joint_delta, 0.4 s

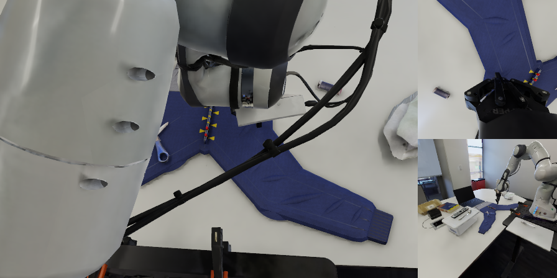R joints -28 50 8 -115 -21 165 -17, 534 -167 48, 1 1 -100, -22 98 1, 1. Camera 4 -199 850, 51 16 -85, 9 -99 -13

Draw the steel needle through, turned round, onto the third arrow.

R662470414472725507969499
